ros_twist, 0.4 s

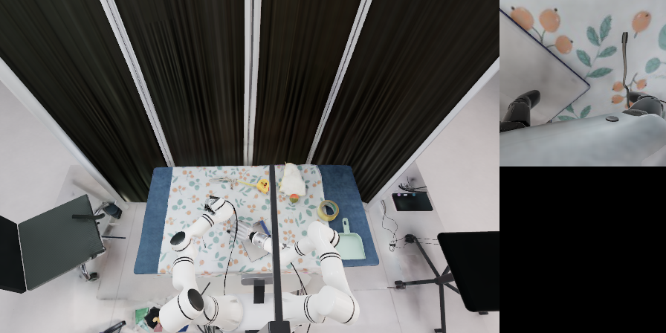R 373 79 34, 21 4 -98, 32 94 10, 99, tips -5 71 142, -10 157 140, -19 85 83, -35 87 75, -51 85 66. L 449 203 35, -50 -10 -86, 85 15 -51, 3, tips -2 99 108, 16 109 137, 24 79 93, 38 81 81, 52 81 67. Camera -86 48 1362, 54 -1 -84, -1 -100 1

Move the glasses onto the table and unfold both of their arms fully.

right_twist: {linear: {x: -0.001, y: 0.002, z: 0.001}, angular: {x: 0.00, y: 0.00, z: 0.00}}
right_gripper: {position: 0.104}
right_thumb: {thumb_x: 0.000, thumb_y: 0.000, thumb_z: 0.000}
right_index: {index_x: 0.000, index_y: 0.000, index_z: 0.000}
right_middle: {middle_x: 0.000, middle_y: 0.000, middle_z: 0.000}
right_ring: {ring_x: 0.000, ring_y: 0.000, ring_z: 0.000}
right_little: {little_x: 0.000, little_y: 0.000, little_z: 0.000}
left_twist: {linear: {x: -0.001, y: 0.000, z: 0.001}, angular: {x: 0.00, y: 0.00, z: 0.00}}
left_gripper: {position: 0.000}
left_thumb: {thumb_x: 0.000, thumb_y: 0.000, thumb_z: 0.000}
left_index: {index_x: 0.000, index_y: 0.000, index_z: 0.000}
left_middle: {middle_x: 0.000, middle_y: 0.000, middle_z: 0.000}
left_ring: {ring_x: 0.000, ring_y: 0.000, ring_z: 0.000}
left_little: {little_x: 0.000, little_y: 0.000, little_z: 0.000}
